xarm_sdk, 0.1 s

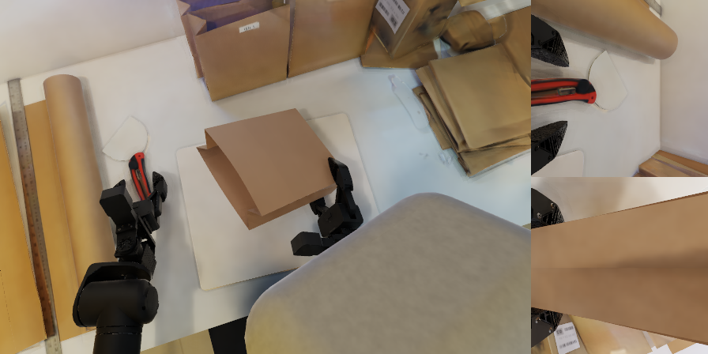R 356 -142 80, 95 -9 -30, 21 -53 82, 69. L 479 279 33, 85 -3 -53, -3 -100 0, 69. Camera 155 58 909, 26 -8 -96, -30 -95 0
right.set_servo_cartesian([356.0, -141.6, 80.2, 109.8, -29.1, 74.7])
right.set_gripper_position(630)
left.set_servo_cartesian([478.7, 279.0, 32.9, -180.0, -57.8, -1.9])
left.set_gripper_position(638)

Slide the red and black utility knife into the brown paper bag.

right.set_servo_cartesian([356.1, -142.3, 79.2, 108.4, -30.4, 73.9])
right.set_gripper_position(250)
left.set_servo_cartesian([483.6, 276.6, 22.1, -180.3, -57.8, -1.6])
left.set_gripper_position(632)
